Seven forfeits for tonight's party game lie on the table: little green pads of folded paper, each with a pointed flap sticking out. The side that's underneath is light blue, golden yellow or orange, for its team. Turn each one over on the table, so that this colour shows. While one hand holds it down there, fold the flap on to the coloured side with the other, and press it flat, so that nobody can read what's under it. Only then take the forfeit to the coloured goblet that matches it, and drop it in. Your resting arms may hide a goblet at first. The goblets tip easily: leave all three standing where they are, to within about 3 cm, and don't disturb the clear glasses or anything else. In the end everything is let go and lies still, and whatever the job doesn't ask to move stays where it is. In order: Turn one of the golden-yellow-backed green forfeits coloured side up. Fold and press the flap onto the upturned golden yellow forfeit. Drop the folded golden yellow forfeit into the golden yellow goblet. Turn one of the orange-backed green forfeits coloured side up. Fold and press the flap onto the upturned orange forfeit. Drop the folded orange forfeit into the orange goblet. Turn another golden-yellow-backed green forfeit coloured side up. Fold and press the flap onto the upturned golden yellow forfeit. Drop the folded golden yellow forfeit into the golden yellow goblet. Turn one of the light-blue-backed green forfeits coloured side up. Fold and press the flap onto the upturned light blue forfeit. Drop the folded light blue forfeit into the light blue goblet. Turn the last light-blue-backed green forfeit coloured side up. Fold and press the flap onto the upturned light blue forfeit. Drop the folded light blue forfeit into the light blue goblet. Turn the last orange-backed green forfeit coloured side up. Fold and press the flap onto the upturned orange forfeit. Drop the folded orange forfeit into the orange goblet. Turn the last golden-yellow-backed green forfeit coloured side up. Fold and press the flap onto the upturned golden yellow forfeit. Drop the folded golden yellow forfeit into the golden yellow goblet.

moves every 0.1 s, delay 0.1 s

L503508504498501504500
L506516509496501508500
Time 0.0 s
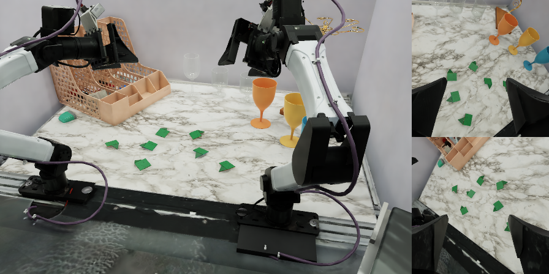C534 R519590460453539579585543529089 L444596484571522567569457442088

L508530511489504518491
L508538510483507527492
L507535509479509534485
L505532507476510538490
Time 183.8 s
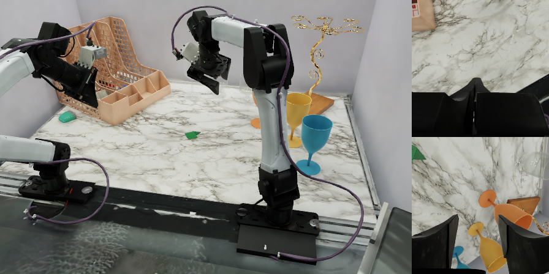C534 R511628509502585552542452577057 L421623471551568554576494435000

R469538484479461479500 L500483511508498499500
R469541483478460479500 L500485509507499499500
R469547481477460479500 L501490508505499499500
R468550481476460480500 L500495505503500499500
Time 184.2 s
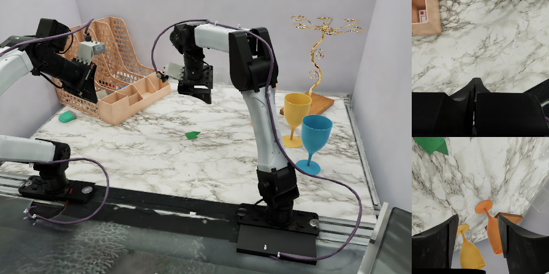C534 R501637507504592539504461592057 L420620473550565557577497436000

R469554482477465482500 L500498502
R471557483478469484500
R478554484481478488500
R484550486484486491500
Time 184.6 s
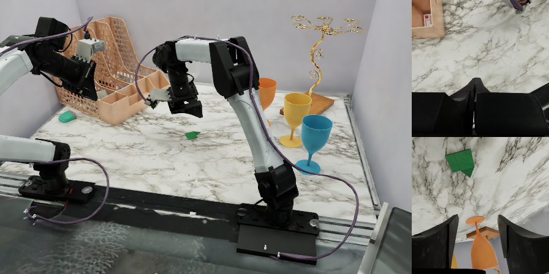C534 R491651505511596525470479593057 L420619474550563559577498437000

R490540488487492494500
R494533490490495496500
R496522490491496497500 L502500499
R497515489493497498500
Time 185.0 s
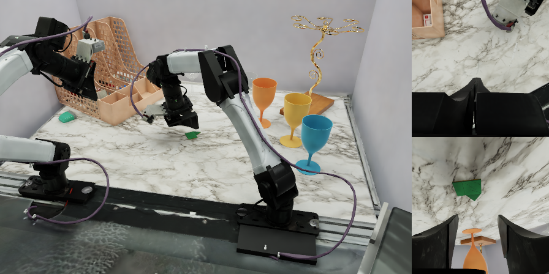C534 R488662505515597519463488592057 L420619474550563559577498437000

R497511489493497499500
R498510488493497499500
R498509488493497499500
R498509488493497499500
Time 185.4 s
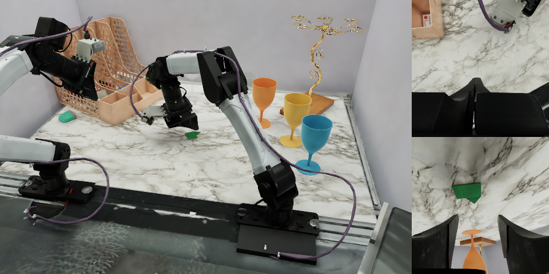C534 R488662505515597519463488592057 L421619474551563559577497436000

R499509489494497499500
R499508491495498499500
R500505494497499499500
R502503497
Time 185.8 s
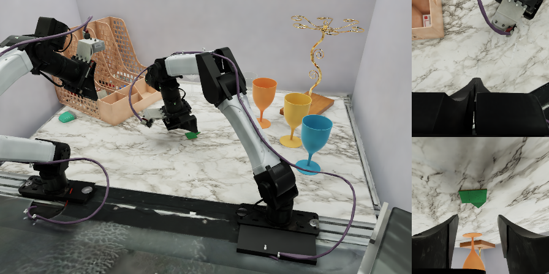C534 R487664503515598515461492592057 L421619474551563559577498436000

R502501499
hold
hold
hold
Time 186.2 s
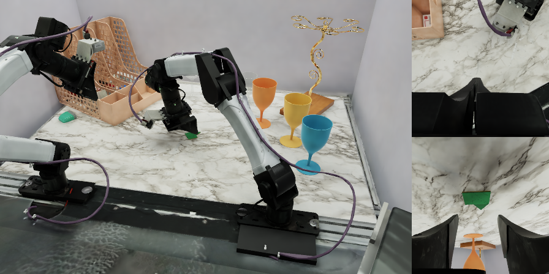C534 R487665502516598513460494592057 L421619474551563559577498436000

R501506500500500499500
R501511500499500498500
R501515500498500498500
R501515500
R500512501499501498500
R499508502
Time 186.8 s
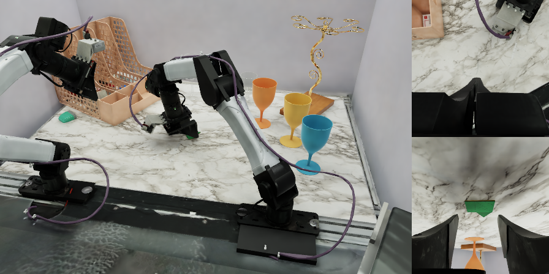C534 R488669501518598510460498592057 L421619474551563559577497436000

R499507503500501499500
R499506503
R498505503
R499503503
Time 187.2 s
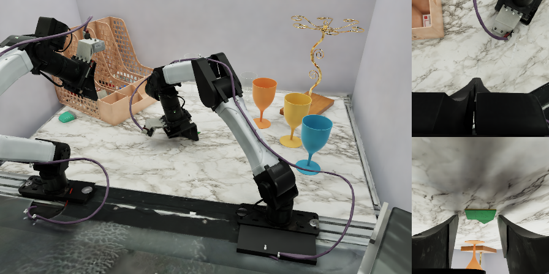C534 R488672501519598509460500592057 L421619474551563559577497436000

R499502503
R499502503
R499502503501501500495
R499502503501500500495
R499501503
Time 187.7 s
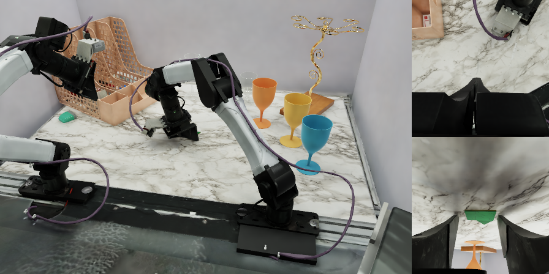C534 R488672501519598509460500592056 L421619474551563559577497436000

R499501502
R500501502
R499502502
R499501501500501500482
R499501501500501500482
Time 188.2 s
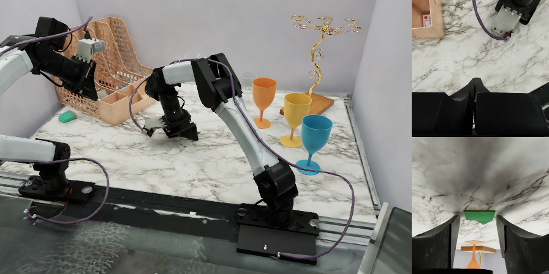C534 R488672502519598509460499592050 L421619474551563559577497436000

R500501500500500500487
R501501498
R501501498
R501501498
R501501498500500500506
R501501498
R501501498
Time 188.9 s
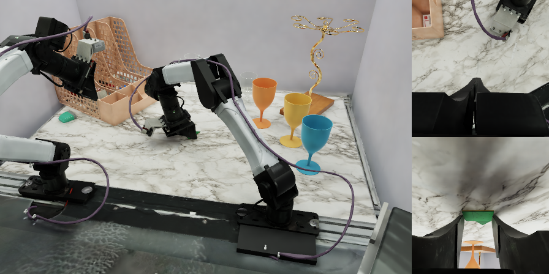C534 R487672502519598510460499592039 L421619474551563559577497436000

R502501498
R502501497
R502501497
R502501497
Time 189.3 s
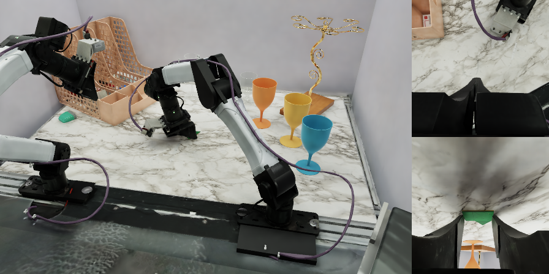C534 R487672502520597510460499592039 L421619474551563559577497436000

R502501497
R501492490495501500500
R501484483492501500500
R490469481489504512500
R478456482487506523500
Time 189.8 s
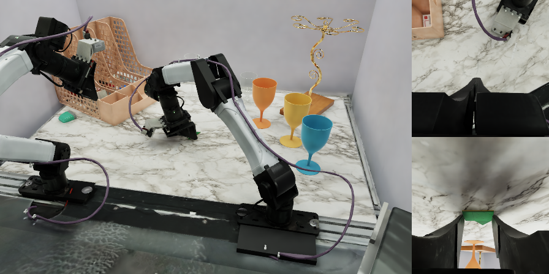C534 R488672501520598507460502592039 L421619474551563559577497436000

R468449492489510539500
R463443499490513550500
R470441506492515555500
R474440512495516558500
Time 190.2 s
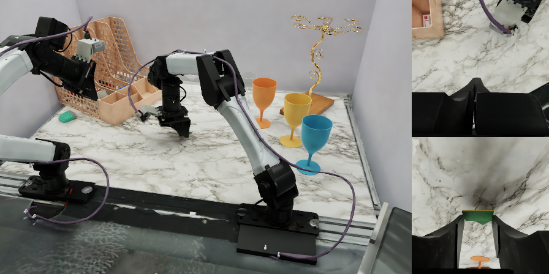C534 R480665497491599493466504594039 L421619474551563559577497436000

R475446513497515558500
R473451513499514559500
R472451514503512560500
R473447518506512561500
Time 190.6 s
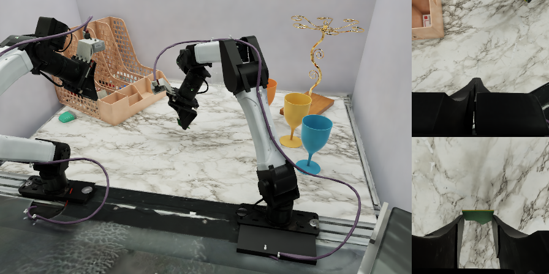C534 R479658497447584491485501599039 L421619474551563559577497436000

R475441519511511561500
R478434521515510561500
R483435514518509558500
R487436509520507555500
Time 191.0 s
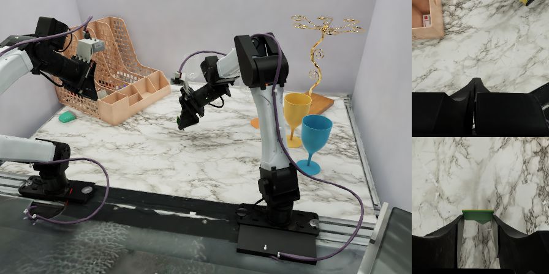C534 R477656497415552502503500600039 L421619474551563559577498436000

R491457498516507548500
R496475487513507543500
R498496482508505532500
R498517479504503521500
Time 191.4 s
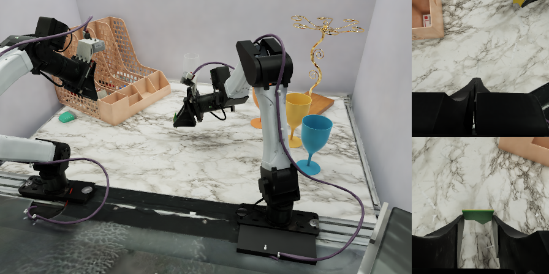C534 R473653497404526512512497599039 L421619474550563559577498436000

R502524481502501515500
R504521487502500510500
R503496502507500508500
R505497504503501504500
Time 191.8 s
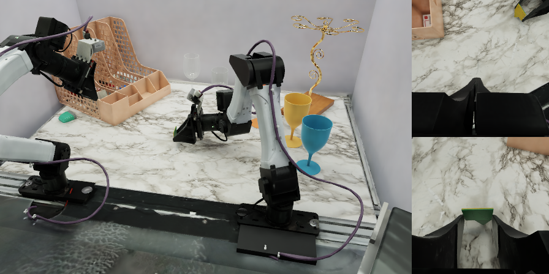C534 R473663491402514513514502599039 L421619474550563559577498436000

R506497504502501502500
R505497504
R505497504
R505497504
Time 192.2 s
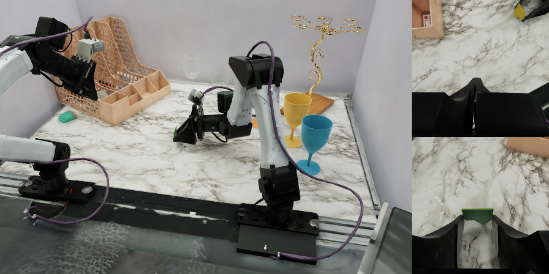C534 R474663491402512514514501599039 L421619474550563559577498436000

R505497504
R505497504
R504497503
R502497502
R500497501
R499497500
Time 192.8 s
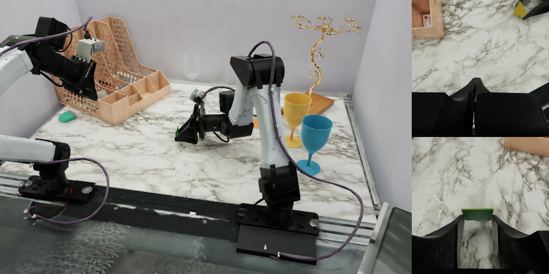C534 R475663491402512515515501599039 L421619474550563559577498436000

R499497500
R499498500
hold
hold
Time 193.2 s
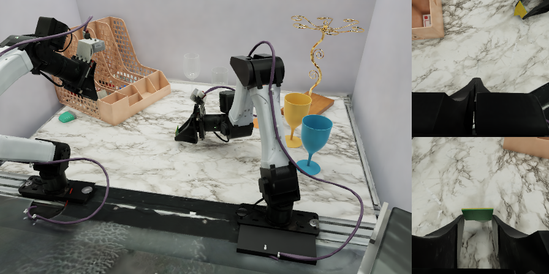C534 R475663492402511515515500599039 L421619474550563559577498436000

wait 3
R500501500
R501502500
R503504500499500500500
R505505500
R507504500498502500500
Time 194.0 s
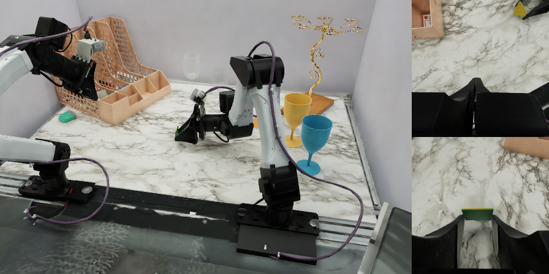C534 R475663491402511514515500599039 L421619474550563559577498436000

R509504499498503499500
R508504500498503499500
R508504500497503499500
R509503500497503499500
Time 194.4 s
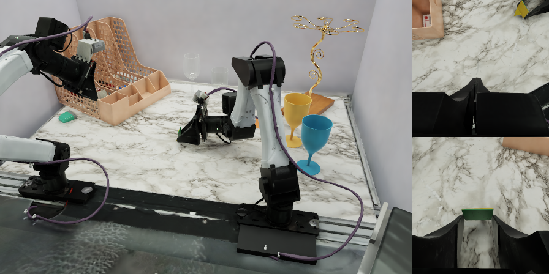C534 R477664491402511516516501599039 L421619474550563559577498436000

R507502500498502499500
R505501500
R502499501
R501499501
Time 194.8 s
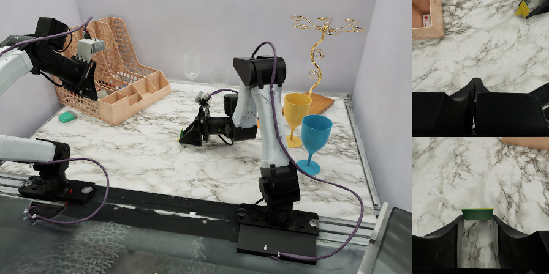C534 R479665491402512517517502598039 L421619474550563559577498436000

R501498501
R501499501
R502499501
R501498501
R501498501
R501497501
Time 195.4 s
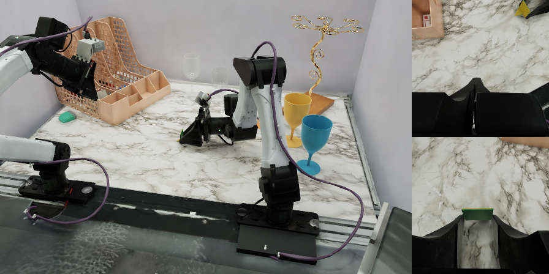C534 R479666491402512517517504598039 L421619474550563559577498436000

R500496501
R500496502
R500496502
R500497502
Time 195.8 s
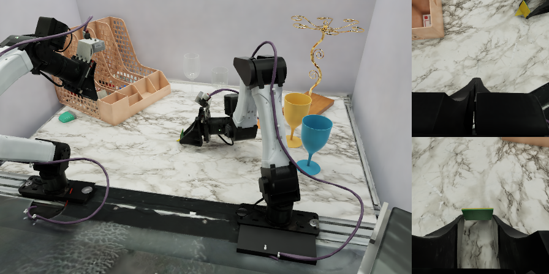C534 R479665490402513517517504598039 L421619474550563559577498436000

hold
hold
hold
hold
R503500498503497501524 L501493503499495500500
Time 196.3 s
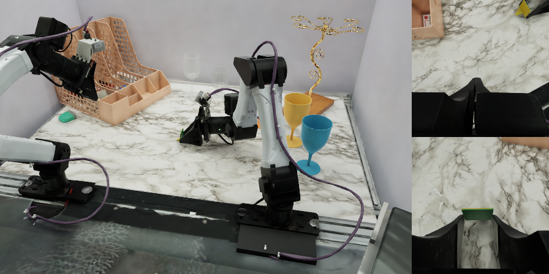C534 R479665491402512517517504598039 L421619474550563559577498436000

R505500496505494501524 L502486506498490500500
R510500495504494501519 L522481513491487497500
R513500493501495501500 L540481517483485495500
R515501491497497500500 L560499521469485493500
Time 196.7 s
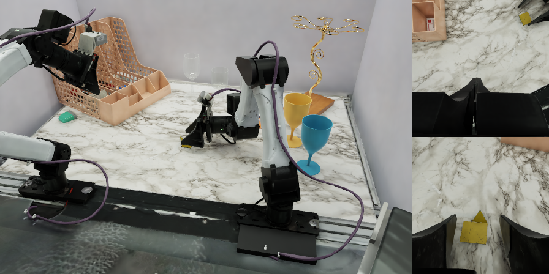C534 R481665491402512516516500599063 L424614476549564559579496439000

R515501489494498499500 L570517523459484493500
R512499487491500493500 L569534524454486491500
R510498485488502488500 L568540521454488488500
R509503481489504474480 L564543519459492484500
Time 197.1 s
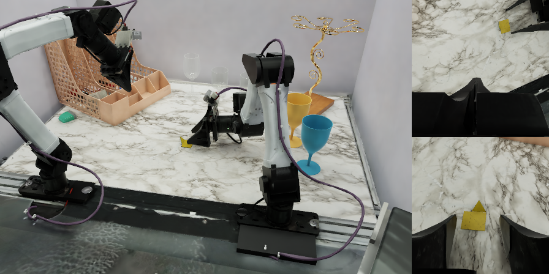C534 R486663490403515517517502598063 L445620485545582536584473454000

R511510478490506462480 L564540521464495479500
R506514486492507460460 L559547524470497479500
R500512493495506463472 L553554526473498480500
R497515498496506471464 L542555522480498483500
